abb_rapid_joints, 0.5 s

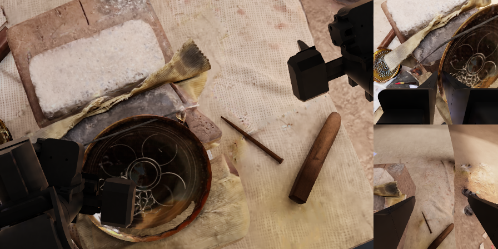R joints 1 69 74 -44 1 -1, 350 -229 429, 77 0 -64, 1 -100 2, 86. L joints -1 77 72 -57 17 25, 316 172 343, 44 -30 -85, -52 -85 3, 6. Camera 93 97 1193, 27 -11 -96, -38 -92 0
T_ROB_R: MoveAbsJ [0.6,69.0,74.0,-44.5,0.6,-0.8], vmax, fine, tool0;
T_ROB_R: g_MoveTo 86.0;
T_ROB_L: MoveAbsJ [-1.4,77.3,71.7,-57.1,16.5,25.2], vmax, fine, tool0;
T_ROB_L: g_MoveTo 5.6;

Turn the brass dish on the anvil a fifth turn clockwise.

T_ROB_L: MoveAbsJ [-1.1,77.3,71.6,-57.0,16.3,25.6], vmax, fine, tool0;
T_ROB_L: g_MoveTo 26.1;
